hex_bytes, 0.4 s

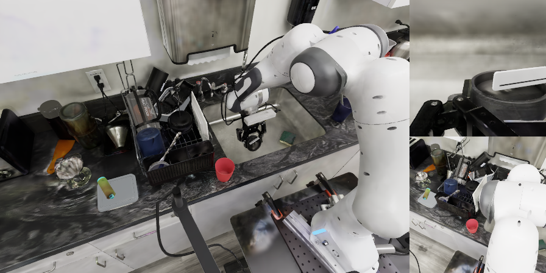R 237 843 628, 22 87 -45, -93 5 -36, 78. Camera 810, 0 78 63, 100 0 0

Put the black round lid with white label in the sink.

7217E89687F88147F4917
